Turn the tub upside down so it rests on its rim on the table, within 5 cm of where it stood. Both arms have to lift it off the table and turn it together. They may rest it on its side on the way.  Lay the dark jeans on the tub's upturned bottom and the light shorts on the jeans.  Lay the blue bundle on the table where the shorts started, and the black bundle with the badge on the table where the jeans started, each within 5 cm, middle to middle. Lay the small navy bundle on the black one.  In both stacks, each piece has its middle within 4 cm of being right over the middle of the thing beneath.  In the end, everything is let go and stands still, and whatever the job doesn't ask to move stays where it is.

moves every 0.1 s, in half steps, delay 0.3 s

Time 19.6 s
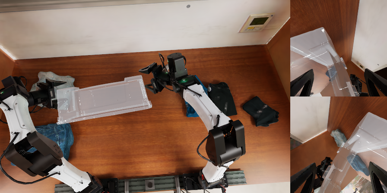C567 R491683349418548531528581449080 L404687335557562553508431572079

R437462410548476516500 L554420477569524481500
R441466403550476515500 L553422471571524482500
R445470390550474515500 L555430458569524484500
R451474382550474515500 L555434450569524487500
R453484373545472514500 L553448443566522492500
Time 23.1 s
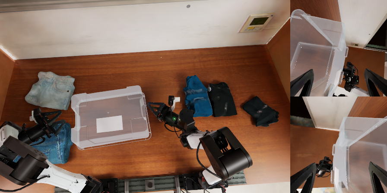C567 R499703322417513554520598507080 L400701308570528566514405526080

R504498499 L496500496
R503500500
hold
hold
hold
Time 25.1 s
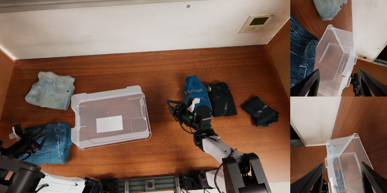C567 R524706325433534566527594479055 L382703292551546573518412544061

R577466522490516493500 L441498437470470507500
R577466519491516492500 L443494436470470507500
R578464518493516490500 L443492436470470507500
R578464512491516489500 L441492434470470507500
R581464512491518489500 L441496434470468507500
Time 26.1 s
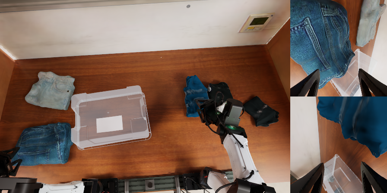C567 R560705323461564566523576440055 L355706265513576563507436576061

R588492493486520483500 L453540454479474499500
R585508491481520485500 L464544465483478495500
R583520489476520488500 L473546471486480492500
R581530489473522488500 L484536482491486492500
R572534492473520488500 L493526487494490492500
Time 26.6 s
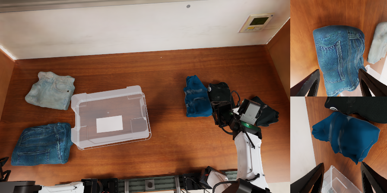C567 R575704319476574563519567429055 L344709256499584554500446584061

R552524495482516490500 L499522493496492493500
R544522498483514492500 L499520496497494492500
R538520501484512493500 L500518497497494492500
R537524502486512494500 L503518497498494490500
R530516504490510496500 L501514499499496493500
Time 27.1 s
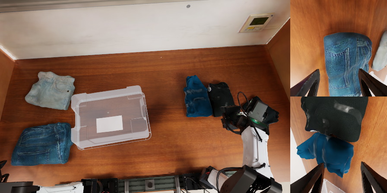C567 R587711315488585552513553416055 L341712254495586550496450586061

R526510505491508497500 L501508499
R524510507494508497500
R523510508494508497500
R523510508494508497500
R521510510496506499500
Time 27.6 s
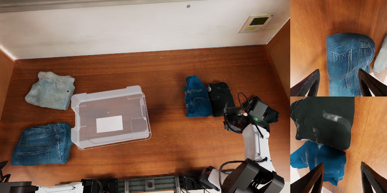C567 R591715313492589545511546412055 L341715253497587549493451587061

R521510510497506500500
R520508511
R516504513
R511502511
R510502510
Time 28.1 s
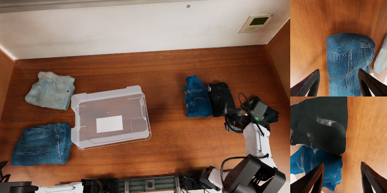C567 R593718312494590543509543410055 L341715253497587549492451587061

R510502510
R509502511
R509502511
R507498510
R507494510
R506492508
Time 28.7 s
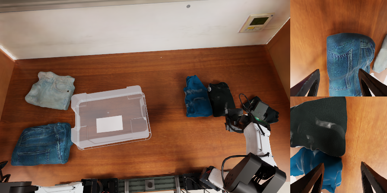C567 R594719312494590542508543410055 L341715253497587549492451587061

R504496504
hold
hold
hold
hold
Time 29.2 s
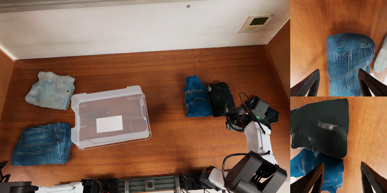C567 R595718313494590543508543410055 L341715253497587549492451587061

L500508506
L500518508
L502540516
L504556521
L517558522500500492500
L523554525500500489500
L517546522499500493500
L516542521
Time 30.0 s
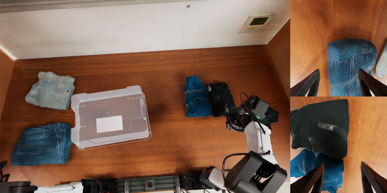C567 R595718313494590543508543410055 L339720254495587549493450587061

L519540518499500493500
L519538515499500493500
L519534515500500494500
L519534515500500494500
L520532517499500493500
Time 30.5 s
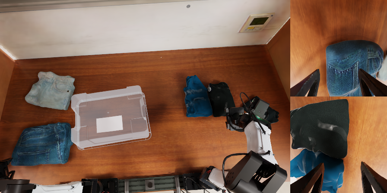C567 R595718313494590543508543410055 L339725257495587549493450587061

L520530514499500493500
L520524511499500493500
L520522508500500494500
L518520507500502494460
L518518507500502494460
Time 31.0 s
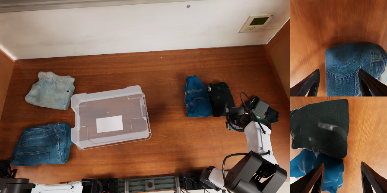C567 R595718313494590543508543410055 L339728259495587549492450586061

L518516507500502494460
L518520504496502496476
L521526504496502493491
L521526504494502492491
L521524504496500493491
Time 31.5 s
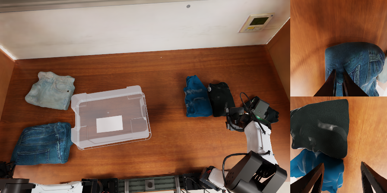C567 R595718313494590543508543410055 L338727259494586551493449585010

L520522505497500492491
L521522504497500492491
L520520505497500492491
L521520504497500492491
L521520504497500492491
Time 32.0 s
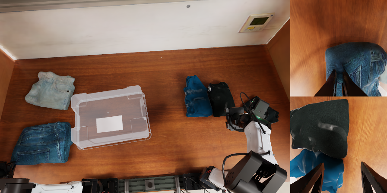C567 R595718313494590543508543410055 L338728259494586550493449586010

L520520505497500492491
L520520505497500492491
L520520505497500492491
L523512505499500493491
L523506505500500494491
L526486508501502501491
L527466510503504508491
L530436512506504517492
L526408517509506525492
L519380518513508535492
L514368522516512541492
L514360528519516544492
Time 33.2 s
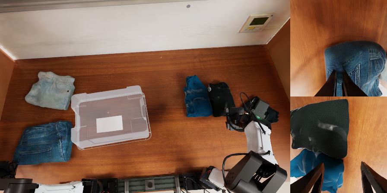C567 R595718313494590543508543410055 L342724259490586550496449586009

L516352532520520548492
L523348539523526551492
L532346545526530553492
L540346553527534552492
L547346558529538553492
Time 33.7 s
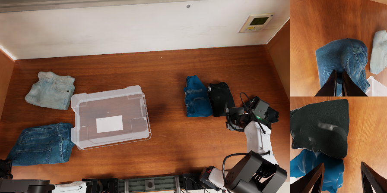C567 R595718313494590543508543410055 L346705261477580555509445583009

L554344562530544552492
L563342564530546549492
L549374550524536541492
L550364555526538539492
L556348560529542542492
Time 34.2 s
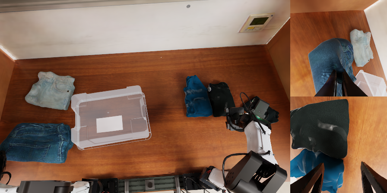C567 R595718313494590543508543410055 L352687268470568567534442574009

L547358552527536538492
L550352552529538539492
L553352549530538538492
L546370542527532535492
L543378536526528534492
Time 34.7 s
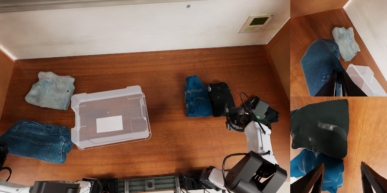C567 R595718313494590543508543410055 L360674277477559577553441561009

L543382534526526531492
L540390528524522529492
L534398522523520528492
L531406517520516528492
L528408517519516527492
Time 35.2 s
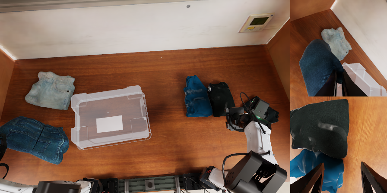C567 R595718313494590543508543410055 L363666282483554582562440552009

L527408515520514525492
L527410515520514525492
L527420512519512521492
L523440511517512514492
L516466510513510507492
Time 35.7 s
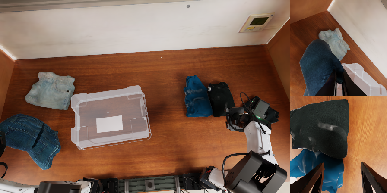C567 R595718313494590543508543410055 L364663282483553583565442550009

L507490507507506501492
hold
L499504501
L497504500
L497506500
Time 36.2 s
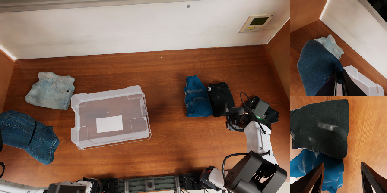C567 R595718313494590543508543410055 L367654284483545588572444542009

L499506499
L499506499
L499508499
L500500503
L504492507
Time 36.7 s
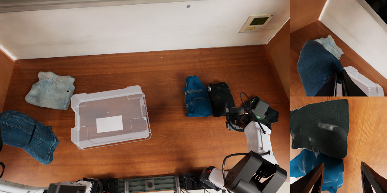C567 R595718313494590543508543410055 L367654284483544588572444541009

L513474515
L519454524
L530424532501496499492
L540408536
L556398540503494497492
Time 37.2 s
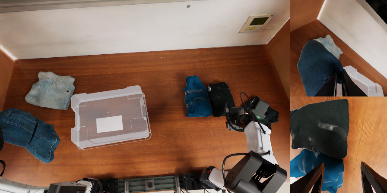C567 R595718313494590543508543410055 L368653286485544589573444540009

L561394543501492496492
L565404542501490496492
L564414540500488494492
L561432535499486493492
L555442532499486493492
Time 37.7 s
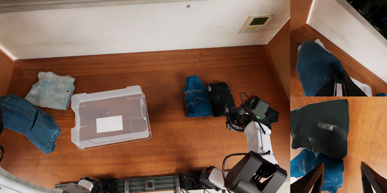C567 R595718313494590543508543410055 L379635297489541590576445535009

L551454528497484494492
L547460526499482496492
L546466525497482497492
L543470525499480499492
L543472525500480500492
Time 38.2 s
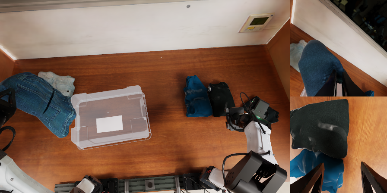C567 R595718313494590543508543410055 L399621308495540591576443529009

L541474526500478500492
L538472526501478501492
L536470529503476503492
L533476532503476503492
L530482538503476503492
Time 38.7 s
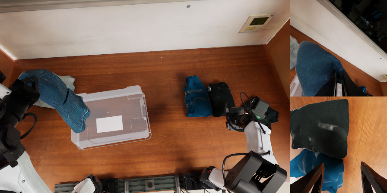C567 R595718313494590543508543410055 L414619315500543591576442527009

L526486542503474503492
L525490546501472501492
L523490545503472503492
L523488545506470503492
L524486544507470501492
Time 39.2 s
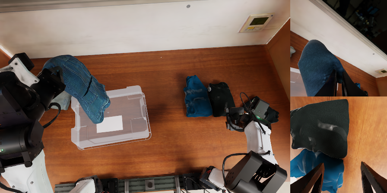C567 R595718313494590543508543410055 L433616322505542591578442523009

L526486545507470501492
L527486546507472501492
L530488546509472503492
L530488546510470501492
L529488545510470501492
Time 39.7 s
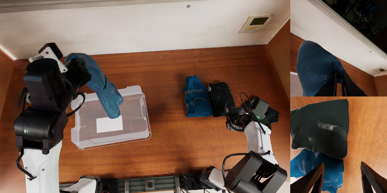C567 R595718313494590543508543410055 L450617330507543590578442522009

L527490544510470501492
L527490544510470501492
L530492544513468501492
L530492544513468501492
L530496541513468501492
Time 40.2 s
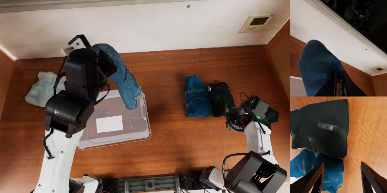C567 R595718313494590543508543410055 L465619337508542590579442521009

L529498539511470500492
L517502531511470500492
L509506523513470501492
L487514510513470501492
L472534500509470503492
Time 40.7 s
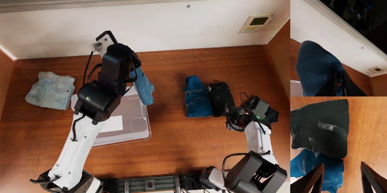C567 R595718313494590543508543410055 L483623344507541591579441520009

L445550482503470506492
L426534464507470504492
L409508447511472500492
L396494440514472500492
L392490439514472500492
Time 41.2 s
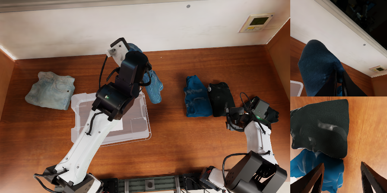C567 R595718313494590543508543410055 L487636345506541591579442521009

L388500443510472501492
L389506445506470503492
L393508446504472504492
L393512446503468500492
L392518445501464499492
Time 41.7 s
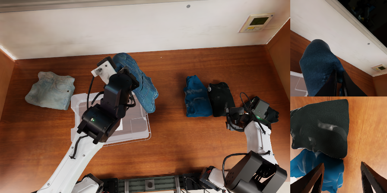C567 R595718313494590543508543410055 L476638333505539592577440521009

L393526446497458494492
L395532447496454490492
L395542450494446486492
L393548452493442485492
L393552452491440483492
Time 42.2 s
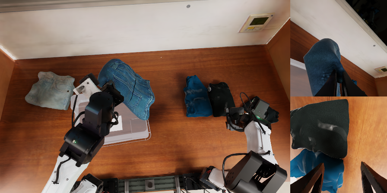C567 R595718313494590543508543410055 L464642321501540592573437527009

L392554453491438480492
L393556454491440480492
L398560456491442480492
L402564457491446480492
L406568459490450479492
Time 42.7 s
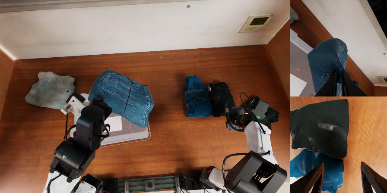C567 R595718313494590543508543410055 L453651310492550586557431545009

L413574460488454477492
L420578461487458479492
L426584464486464480492
L430586465483468480492
L437590470481472482492
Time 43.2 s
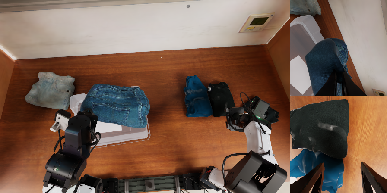C567 R595718313494590543508543410055 L441661302487557581532425558009

L445590474481476482492
L449590475483478483492
L455582478483480486492
L460570483484484490492
L463562486486484494492
